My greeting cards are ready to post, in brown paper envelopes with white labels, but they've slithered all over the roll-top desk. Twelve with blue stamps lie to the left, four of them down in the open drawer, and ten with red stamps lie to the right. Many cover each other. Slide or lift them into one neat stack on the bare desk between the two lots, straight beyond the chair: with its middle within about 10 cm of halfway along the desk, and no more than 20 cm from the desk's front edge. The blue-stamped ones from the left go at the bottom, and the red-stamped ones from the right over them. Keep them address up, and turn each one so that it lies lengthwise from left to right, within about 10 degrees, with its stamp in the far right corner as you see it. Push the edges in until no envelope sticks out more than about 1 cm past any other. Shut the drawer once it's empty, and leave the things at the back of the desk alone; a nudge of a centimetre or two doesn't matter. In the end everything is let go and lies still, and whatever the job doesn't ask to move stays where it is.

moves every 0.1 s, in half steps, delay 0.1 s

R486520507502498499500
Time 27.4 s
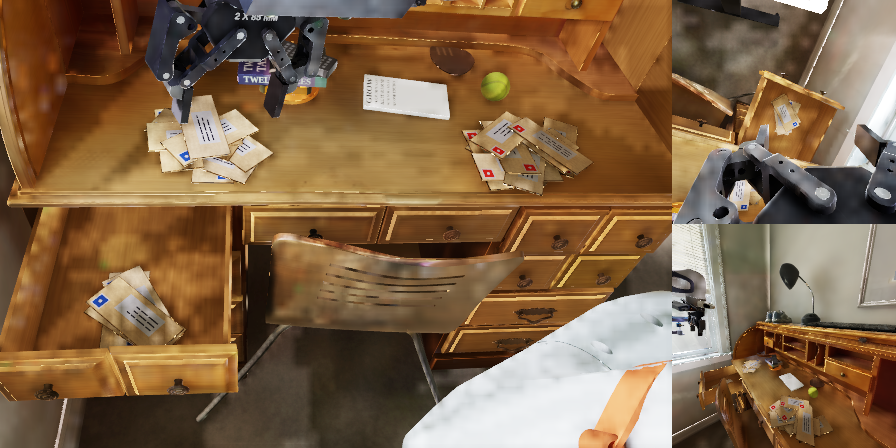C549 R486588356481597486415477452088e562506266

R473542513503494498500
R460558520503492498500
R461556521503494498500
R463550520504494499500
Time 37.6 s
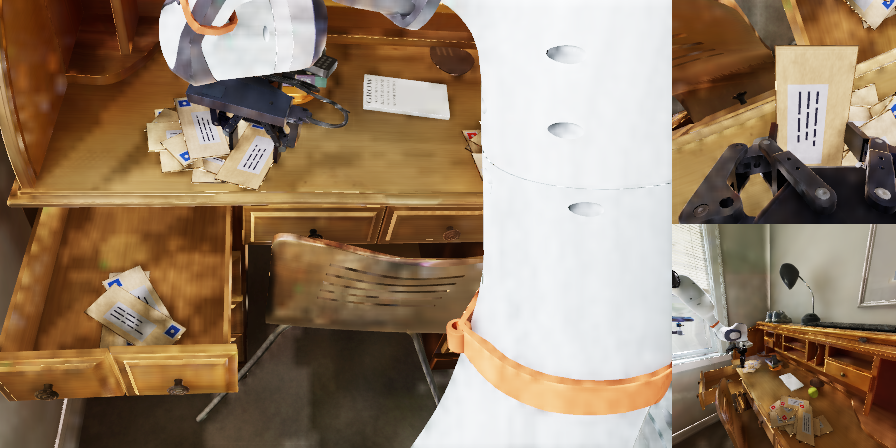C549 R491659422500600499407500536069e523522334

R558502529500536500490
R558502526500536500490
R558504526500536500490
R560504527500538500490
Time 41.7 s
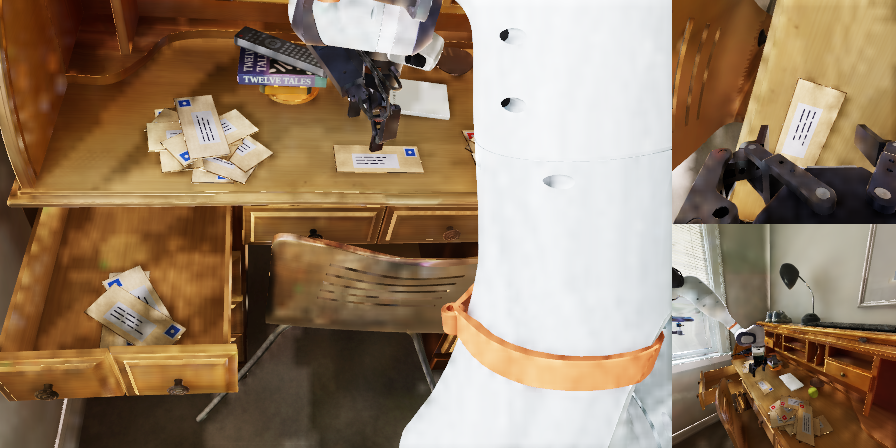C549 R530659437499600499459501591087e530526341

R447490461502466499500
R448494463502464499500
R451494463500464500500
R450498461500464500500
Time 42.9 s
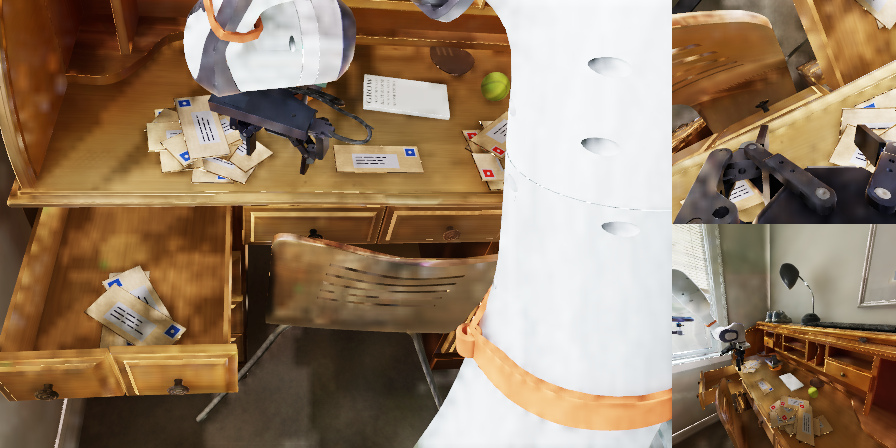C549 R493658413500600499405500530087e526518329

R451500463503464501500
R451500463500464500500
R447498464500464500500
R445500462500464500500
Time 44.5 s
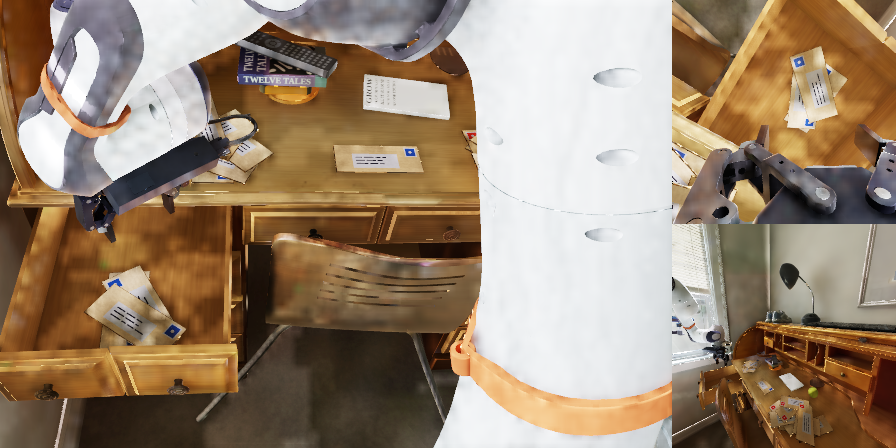C549 R449665383500600499427500432087e514521325

R462550480500464500500
R471558486500468500500
R474558491500474500500
R487534495503486501500
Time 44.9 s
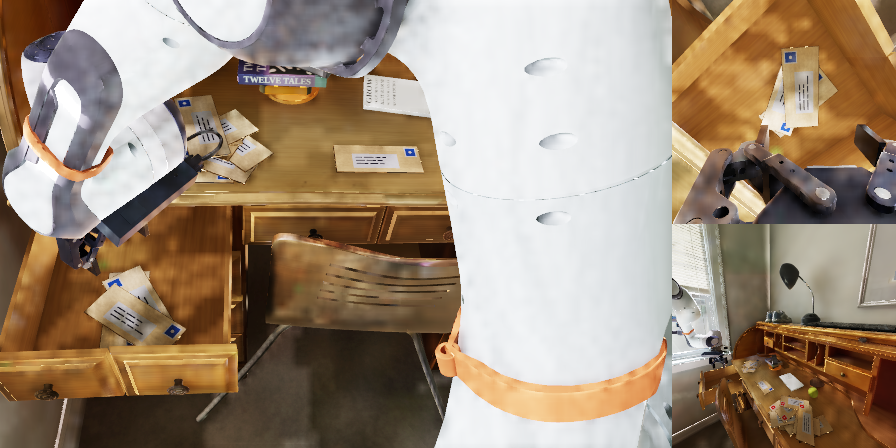C549 R442676378500600499445500416087e508528329

R492528498
R496528501
R494540499
R493530500
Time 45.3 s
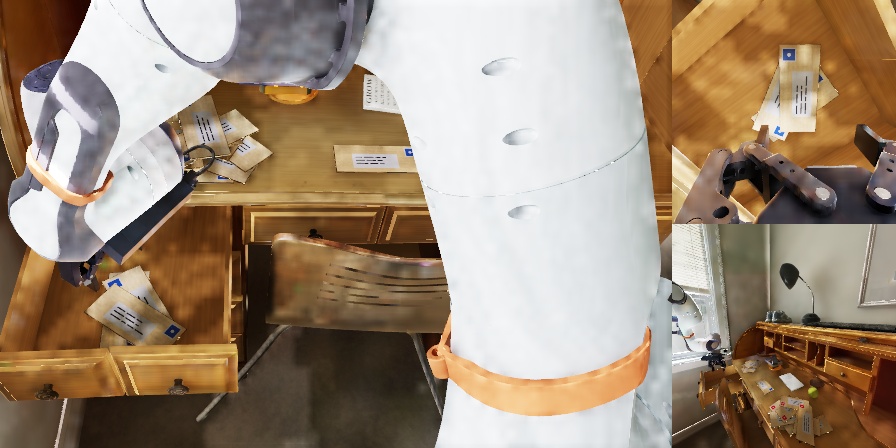C549 R440684377500600500449500414087e504532331

R497518502
R498514501
R499520503
R499518503
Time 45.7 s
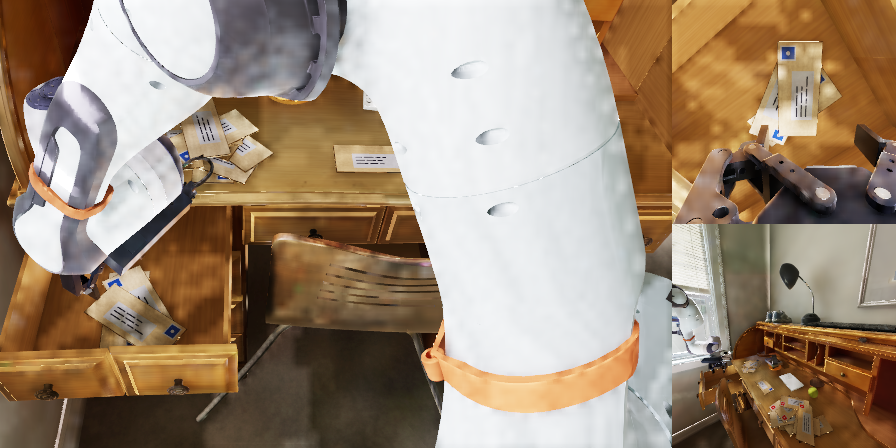C549 R440687377500600500449500414087e502535332

R499514503
R498512501
R498514501
R498510501
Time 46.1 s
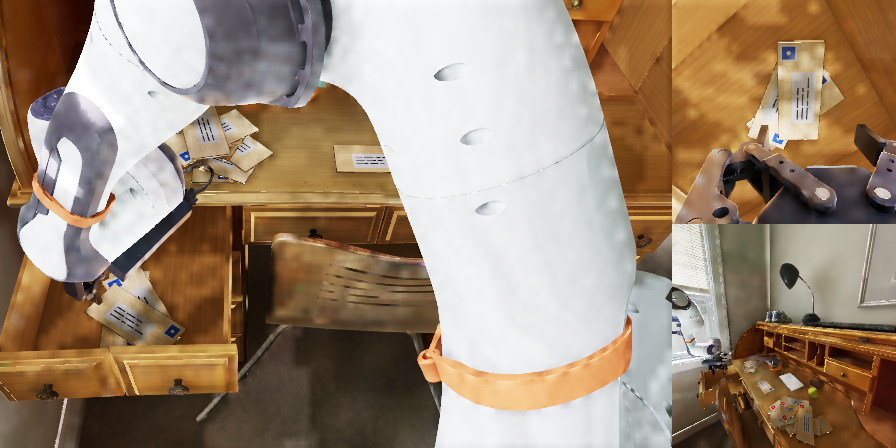C549 R439691377500600500449500414087e501538333

R499504503
hold
hold
hold
R503522498
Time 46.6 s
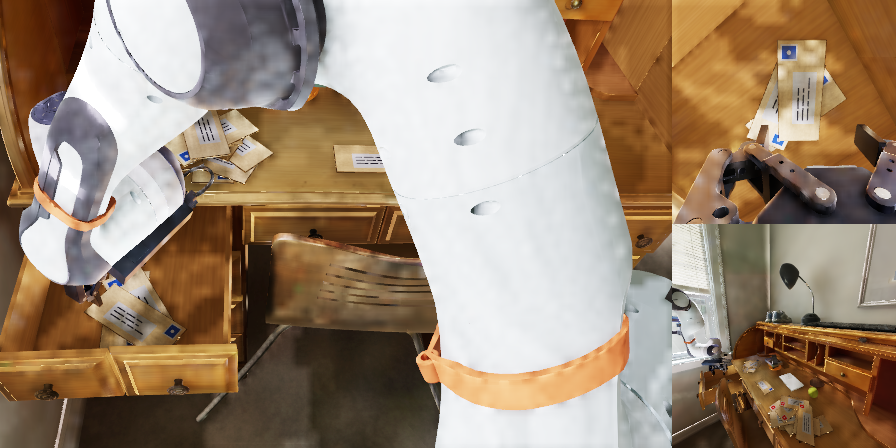C549 R439691377500600500449500414087e500540334

R508544497
R508564497
R506564498
R503556498
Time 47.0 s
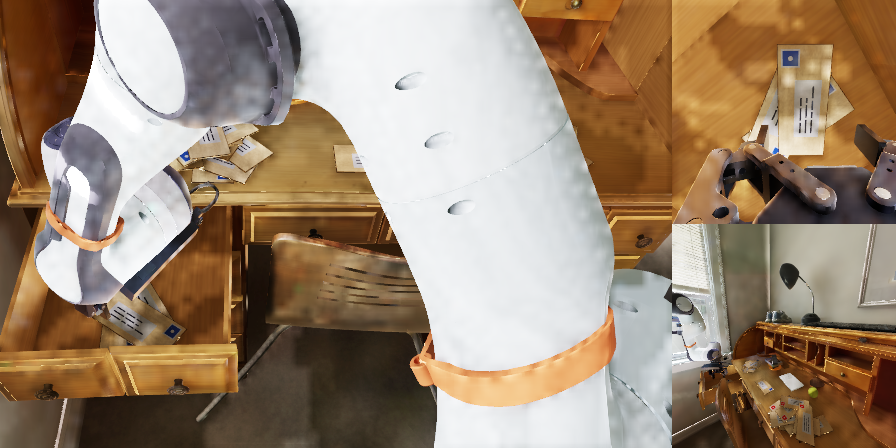C549 R441701376500600500449500414087e498544336

R503554498
R501548502
R499544503498500501500
R498532501
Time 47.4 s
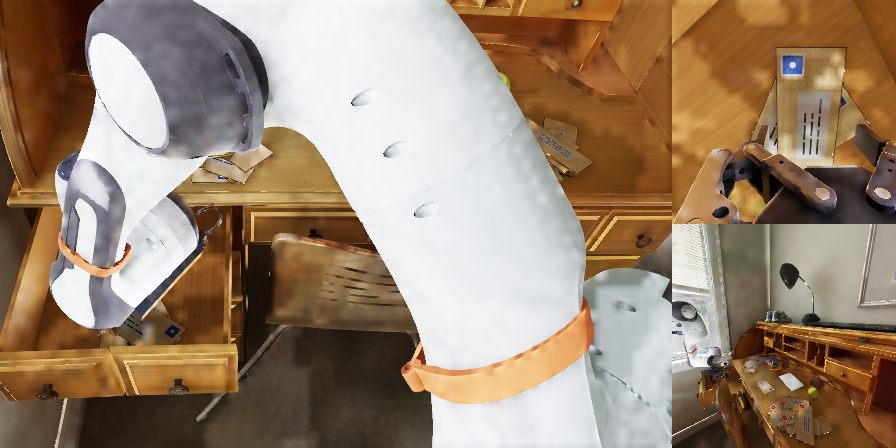C549 R442712376500600500449500414087e494553338

R498526501
R498516501
R498512501
R498504501500500500495
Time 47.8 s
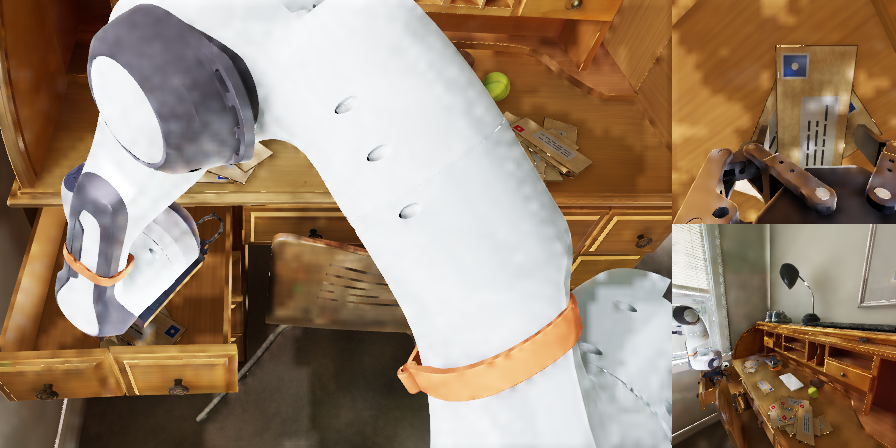C549 R442717376500600500449500414087e493557339

R500502500500500500495
R500500500500500500460
R500500500500500500460
R500500500500500500461
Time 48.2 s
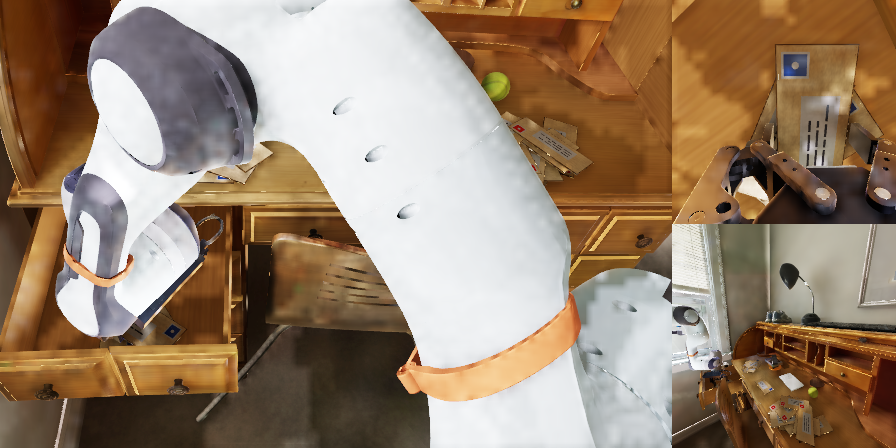C549 R442717376500600500449500414069e493558339

R499500498500500500471
R501486497500500500471
R502472499500500500471
R504444499
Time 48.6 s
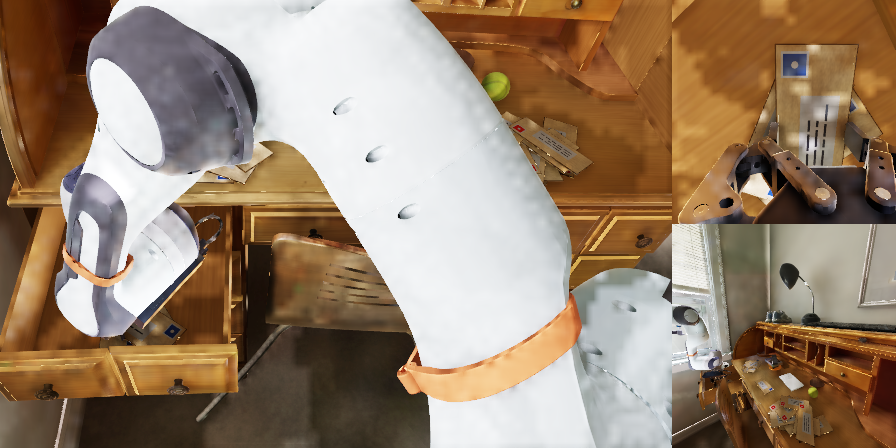C549 R442716376500600500449500414069e494556339

R504426499
R509406499
R512394497
R515388497
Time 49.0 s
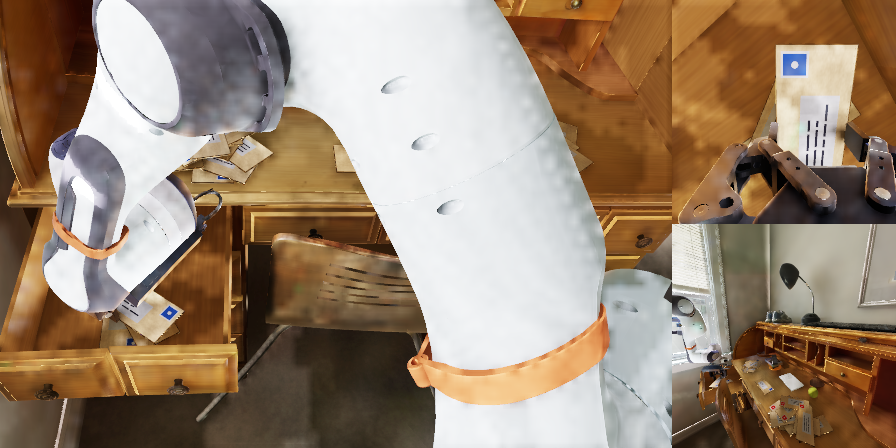C549 R442697377500600501448500414069e499542335

R514388495
R512402497
R512412497
R511428498
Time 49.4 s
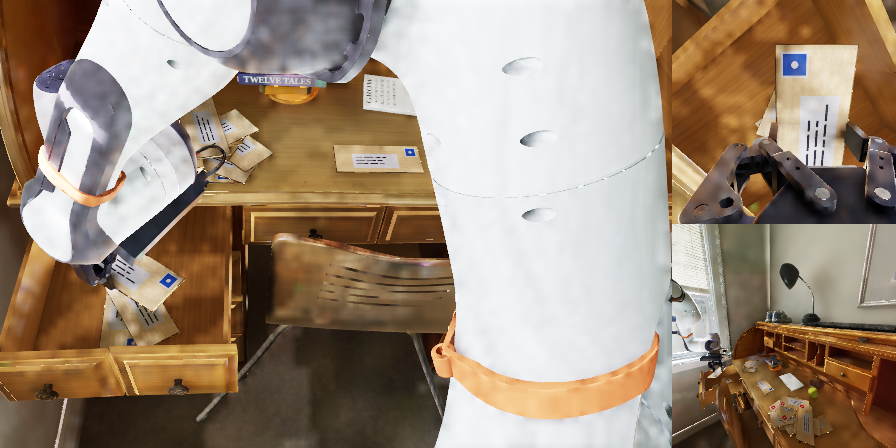C549 R444678377500600501448500414069e507528329

R508436497499500498490
R505466497
R502490496
R502506499
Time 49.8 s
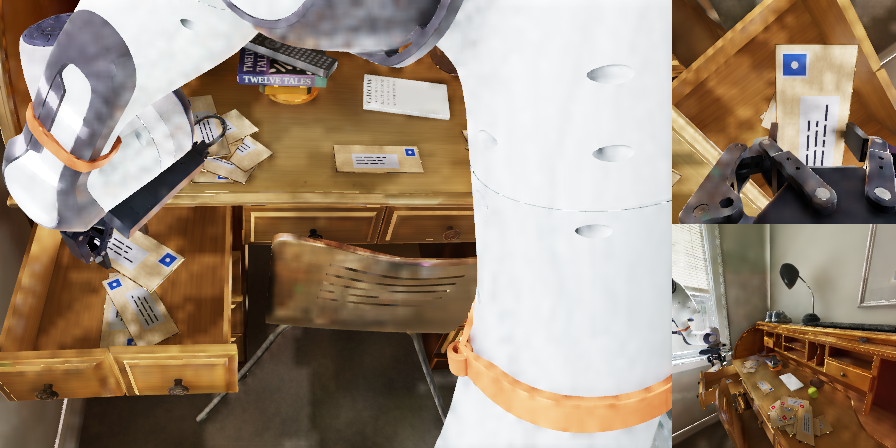C549 R445667376501600500448501414069e512522325

hold
hold
hold
hold
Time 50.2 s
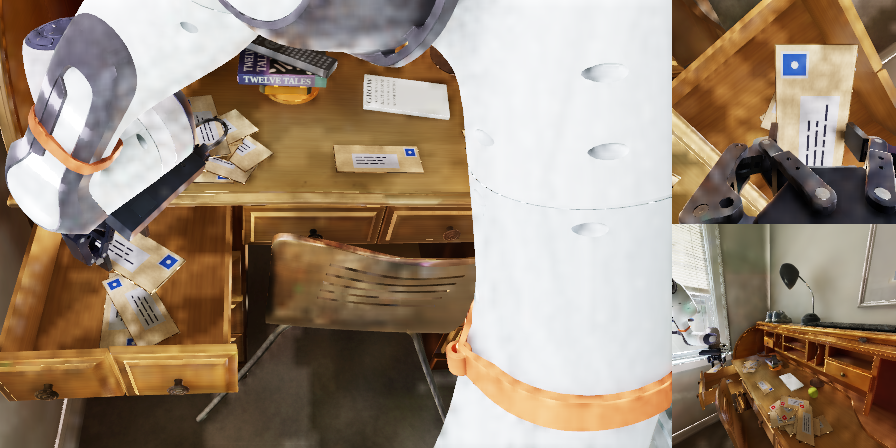C549 R445668376501600500448500414069e512522325

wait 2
R513494520500496500490
R527490540500492500490
R538486556499490498490
R536486553497490499490
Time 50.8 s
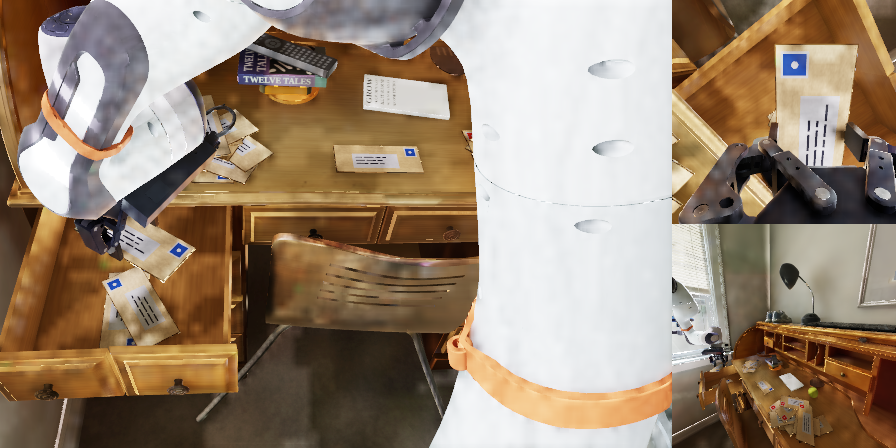C549 R449667382501600500452501412069e514522326

R532486551498490501490
R534486554500490500490
R537488555500490500490
R536488553500490500490
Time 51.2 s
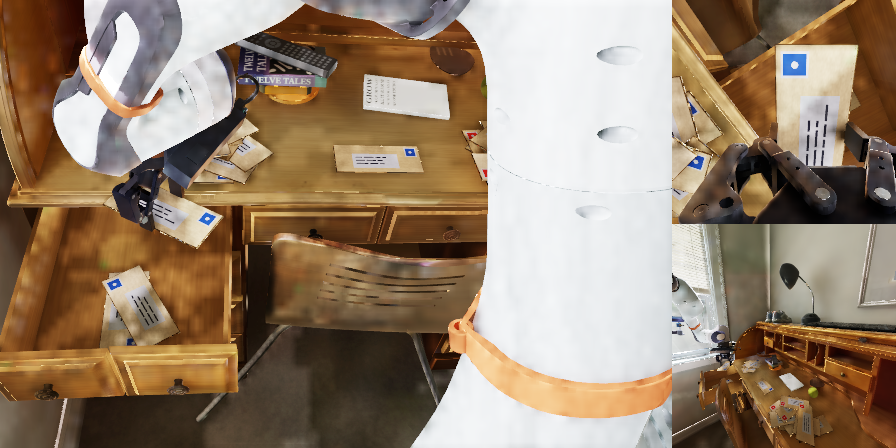C549 R457664393501600500459500409069e519521330

R539490551500492500490
R541492550500490500490
R542492549499490498490
R545494549499490498490
